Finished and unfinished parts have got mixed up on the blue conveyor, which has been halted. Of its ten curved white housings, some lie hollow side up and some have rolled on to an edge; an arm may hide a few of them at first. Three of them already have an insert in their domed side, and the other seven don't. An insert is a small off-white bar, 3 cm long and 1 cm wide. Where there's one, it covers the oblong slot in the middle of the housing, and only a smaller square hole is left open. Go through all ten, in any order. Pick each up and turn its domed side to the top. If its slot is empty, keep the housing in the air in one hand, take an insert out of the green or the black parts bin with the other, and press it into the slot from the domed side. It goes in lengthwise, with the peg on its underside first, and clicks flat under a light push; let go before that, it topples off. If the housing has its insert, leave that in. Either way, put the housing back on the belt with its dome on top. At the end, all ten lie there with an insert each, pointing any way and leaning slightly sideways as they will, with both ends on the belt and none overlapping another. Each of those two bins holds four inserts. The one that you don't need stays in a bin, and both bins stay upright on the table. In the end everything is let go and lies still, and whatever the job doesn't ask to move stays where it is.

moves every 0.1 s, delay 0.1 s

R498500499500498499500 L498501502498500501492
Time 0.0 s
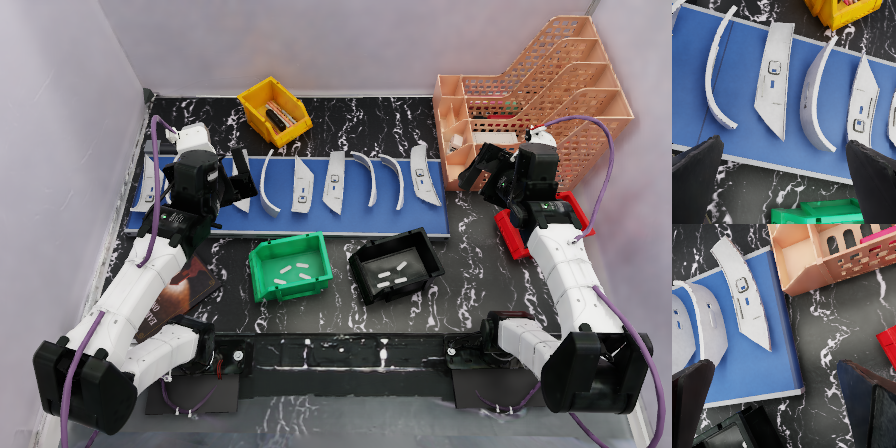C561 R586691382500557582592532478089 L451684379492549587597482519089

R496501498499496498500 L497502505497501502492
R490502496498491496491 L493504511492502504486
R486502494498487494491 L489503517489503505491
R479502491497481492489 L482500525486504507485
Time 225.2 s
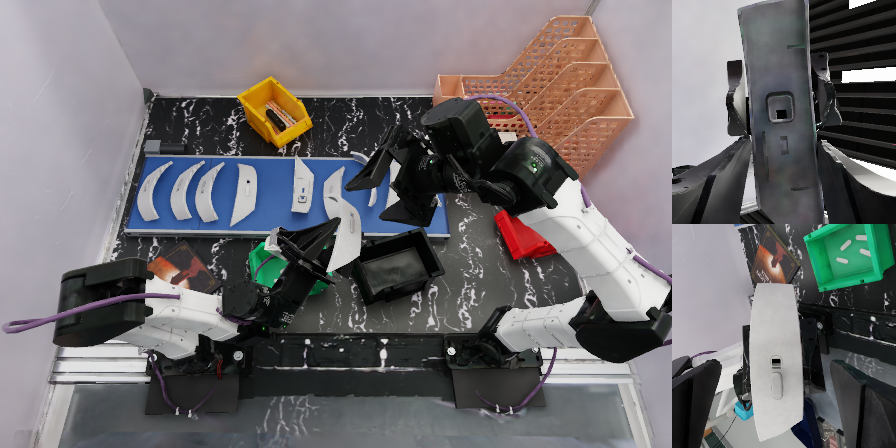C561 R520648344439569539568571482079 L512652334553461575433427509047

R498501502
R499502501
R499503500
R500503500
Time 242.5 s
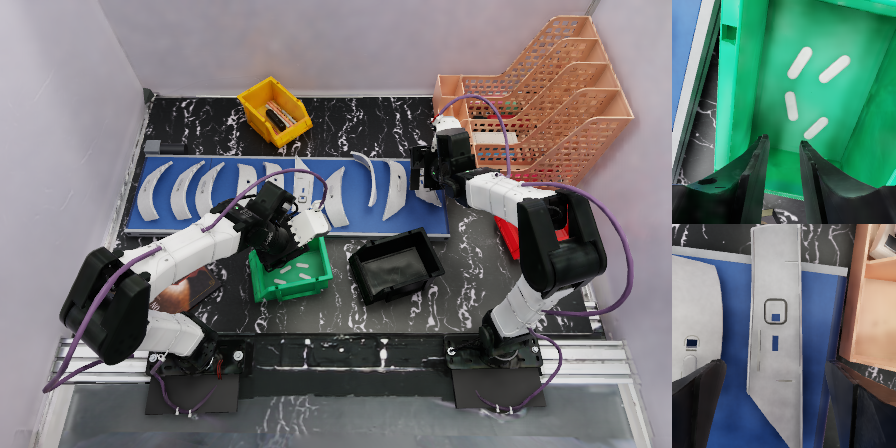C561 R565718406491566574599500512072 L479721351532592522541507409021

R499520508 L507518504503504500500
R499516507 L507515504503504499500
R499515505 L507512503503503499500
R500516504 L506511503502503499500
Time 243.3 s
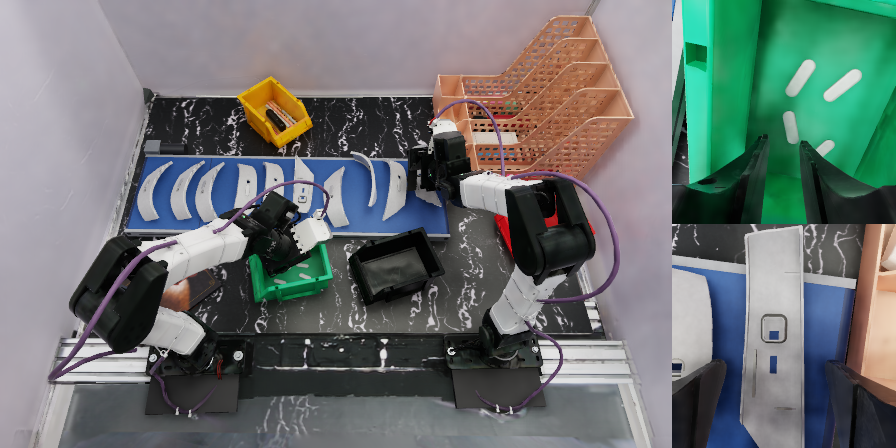C561 R565724410490565576599501513072 L479729351532592522540508409021

R501514500498503499500 L507508497499502497500
R502513500498503499500 L508505498499503497500
R502511500498503499500 L508503498499503497500
R502510500498503499500 L508503497499503497500
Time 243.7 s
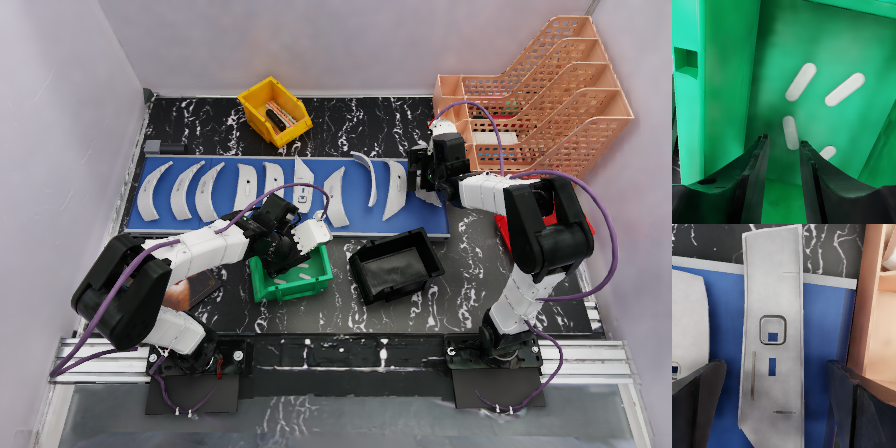C561 R565724410490565576599500513072 L479731352533592522540508409021

R502510499498503499500 L508502496499503497500
R502511499498503499500 L508502497499503497500
R501510499498502499500 L506502497499502498500
R500507499 L503502498
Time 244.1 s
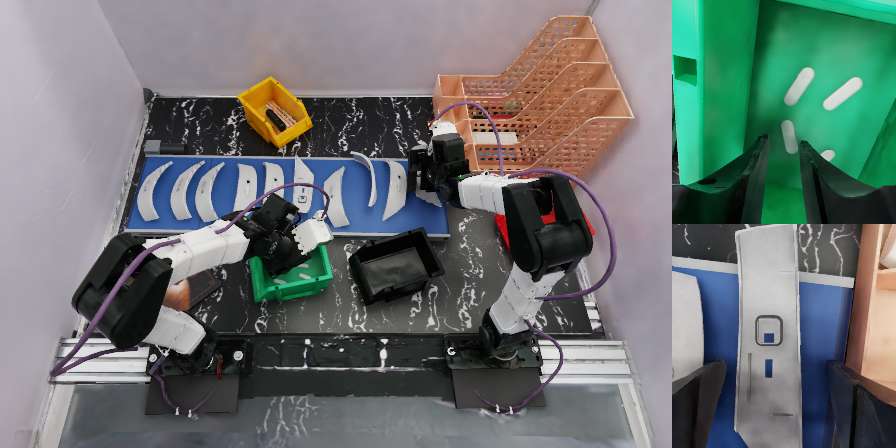C561 R565725410491565576599500511072 L480731352534591522540507409021

R499503499 L502501498
R498503498
R498503497
R498503497
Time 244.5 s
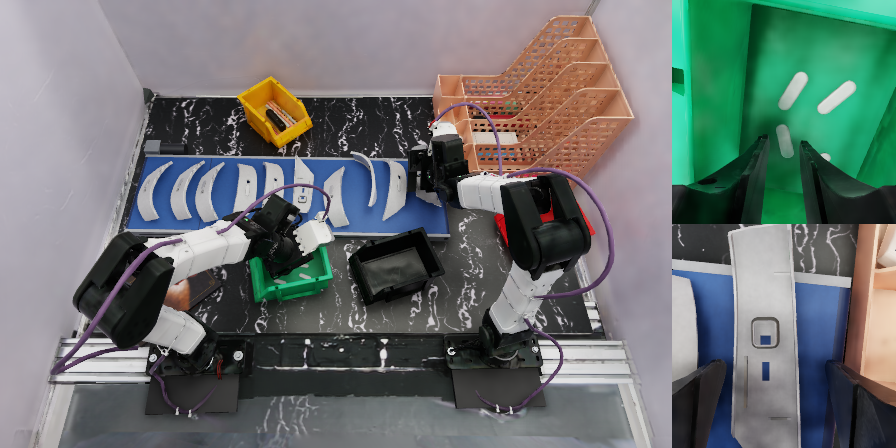C561 R566726410493565576600499510072 L481731351535591521539506408021

R498503497
R498503498
R499503497
R499503498
R499503498
R499503498
R500502498498500500460 L500502499
R500502498498500500460 L500503499
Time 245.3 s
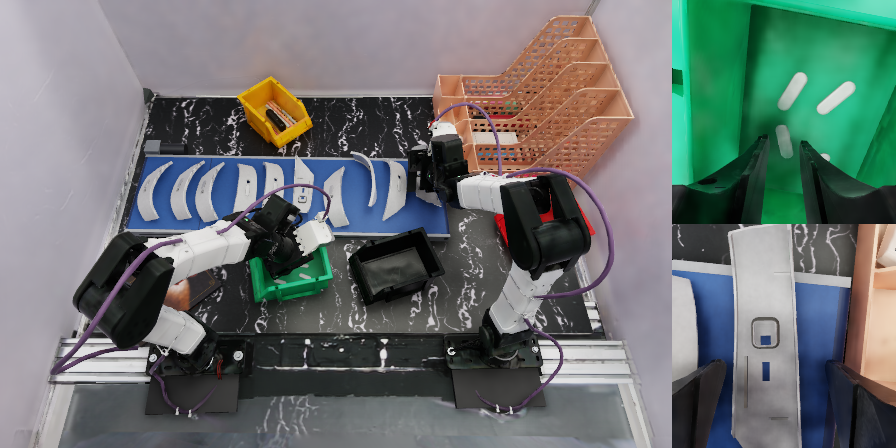C561 R566726410493565576600499509067 L481731351535591521539506408021

R500502498498500500460 L500506499
R500502498498500500460 L500507500
R500502498498500500460 L500508501
R500502498498500500460 L501507502
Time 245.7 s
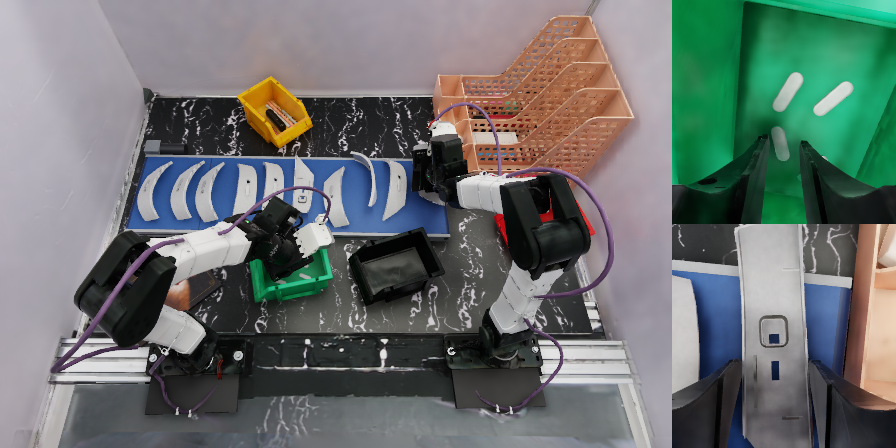C561 R566726410493565576600499509047 L481733350535591520538506408021

R500497498 L500506502
R500492498 L500506502
R498478498499499502490 L500506501500500500493
R496464497500499504490 L500506501500500500493
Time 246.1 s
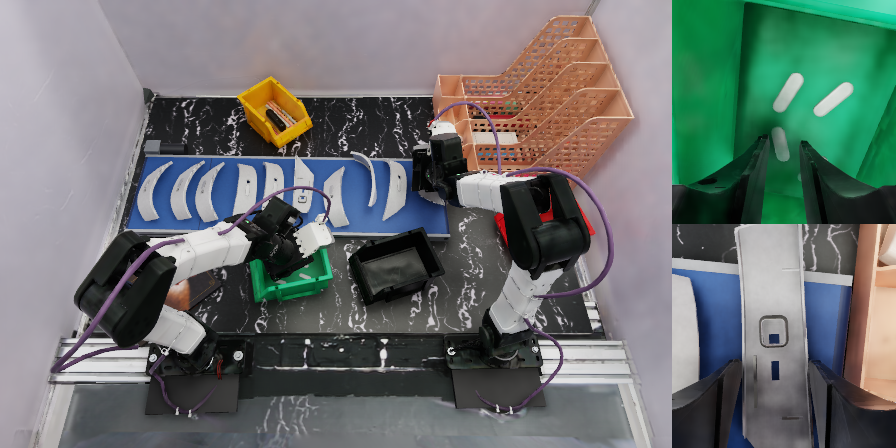C561 R565726410494567574600499509047 L481733350535591520539506408020

R491451494502499508490 L500506502501500500492
R486439493505500512490 L499506502
R486437501510501512490 L499505503
R480436499512502516490 L498505503
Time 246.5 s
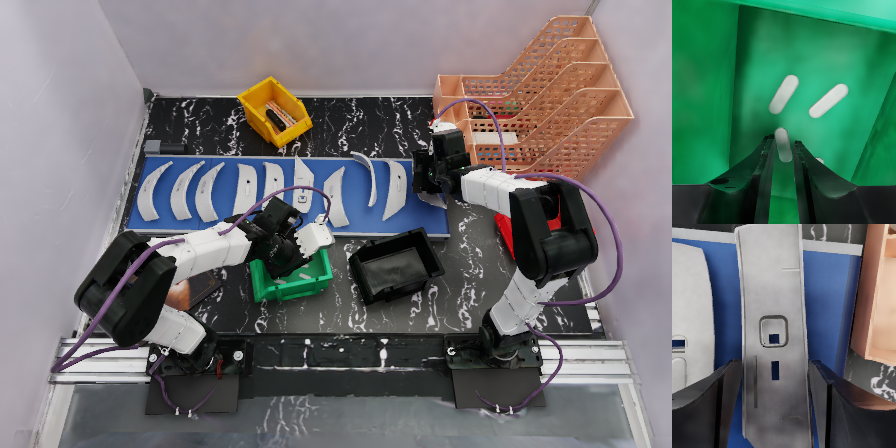C561 R564722404490573568599505510047 L482733350536591519538504408012

R476440494513502520490 L498505504
R480450496512502517490 L498505504
R484452493513504519490 L498505503502500501495
R488456490512506520490 L498505503502500501495
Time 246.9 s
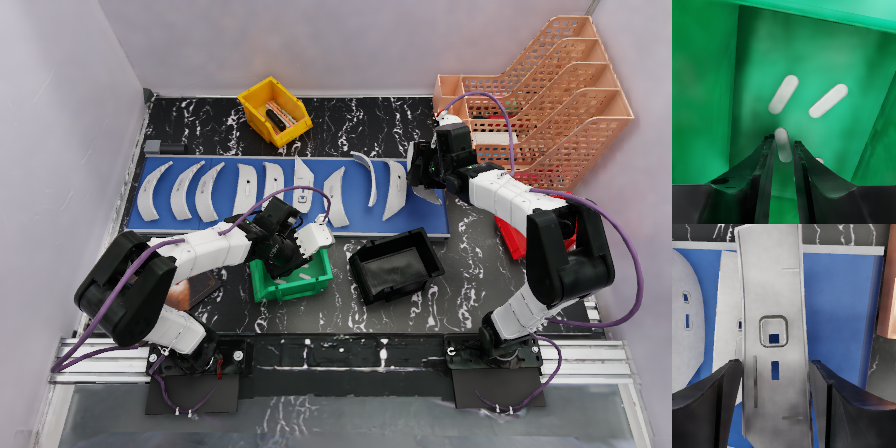C561 R559712401482568571598517508047 L482733350536591519538504408012

R485456485512507524490 L498505504
R478449485514506528490 L497505504
R473446486515505531490 L498504504502500502491
R471447487515505532490 L497504504502500502491
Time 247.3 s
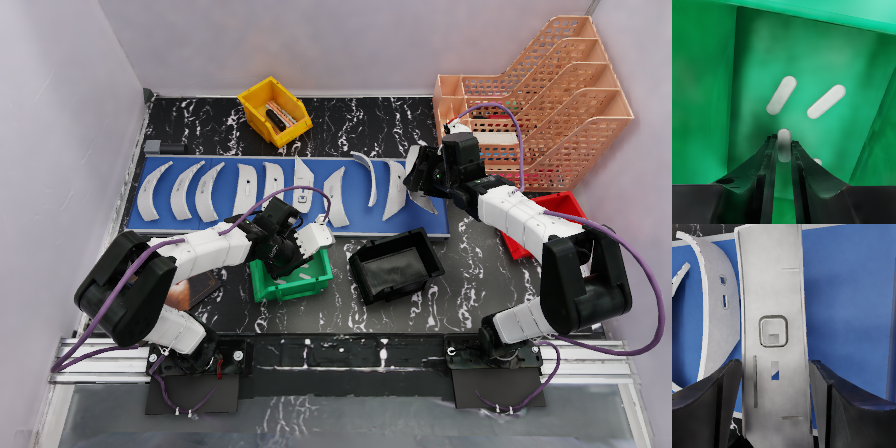C561 R554706393474564573593536502047 L482733350537591519539504408008

R471449488514505533490 L497502504502500502492
R471449488514504534490 L497499505
R472448488515504534490 L498489505
R473447488515504535490 L498480506
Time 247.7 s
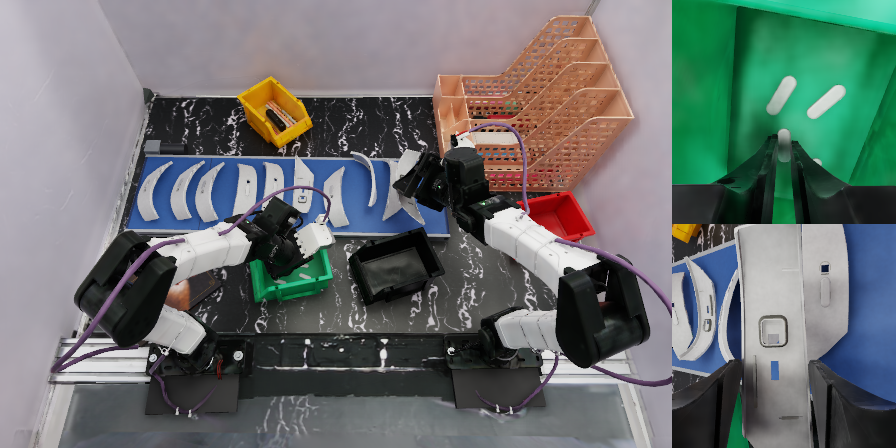C561 R547701386464555575583556498047 L482733350537591519539504408008

R474446488515505535490 L497465506
R476445488515505534490 L498451507
R483449494514504528490 L499454506503501500492
R485448494514505528490 L496452502
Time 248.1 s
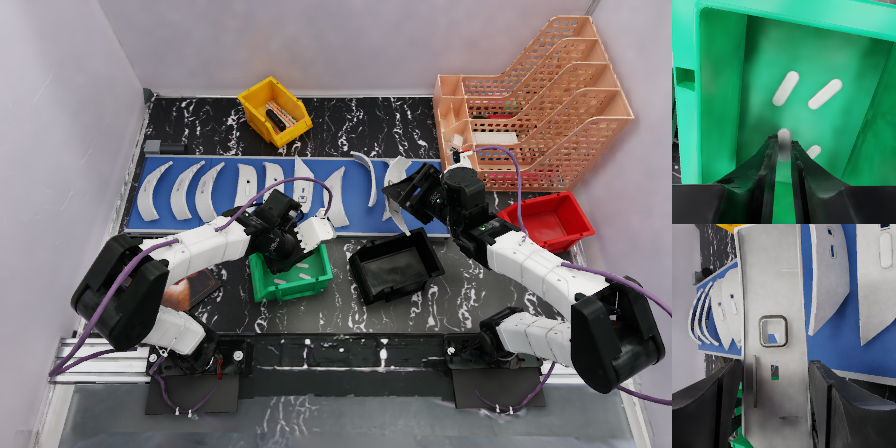C561 R538696378452542577563578497047 L483726351537591519539504408008

R486448493514506529490 L492455497
R489453494513505525490 L491462497
R489450491513505527490 L493465499
R491446491513507530490 L492472498
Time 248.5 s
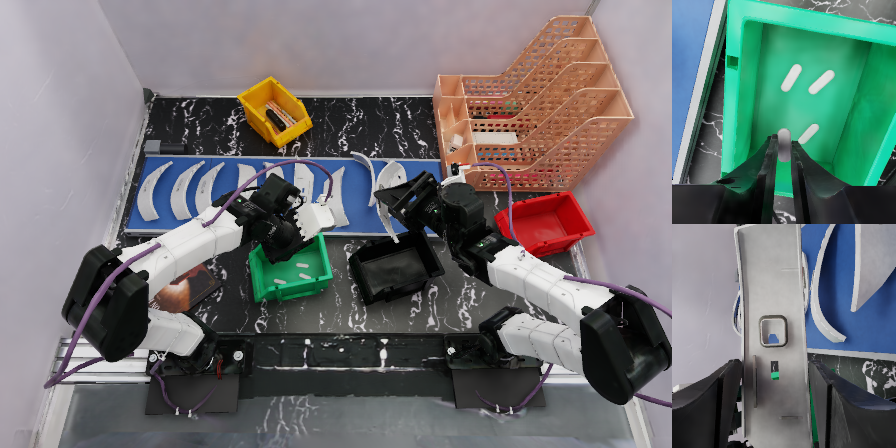C561 R533692373447532578547588496047 L483715351537591520538505408008

R488444484513506534490 L492479498
R489442482512506537490 L494481500
R492437483511507538490 L495485501
R494434483511508539490 L496486502
